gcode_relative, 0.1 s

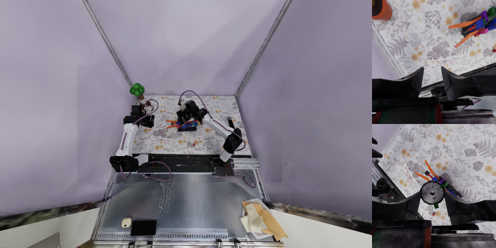R 312 32 219, 42 62 -66, 72 -67 -18, 70. L 269 292 202, 54 -19 -82, -33 -94 0, 50. Camera -175 -4 972, 50 0 -87, 1 -100 0

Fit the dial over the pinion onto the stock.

T1 G91 G1 X2.2 Y1.7 Z1.1 A-1.6 B-0.7 C0.9 S27.9
T2 G91 G1 X0.0 Y0.0 Z0.0 A0.0 B0.0 C0.0 S50.3
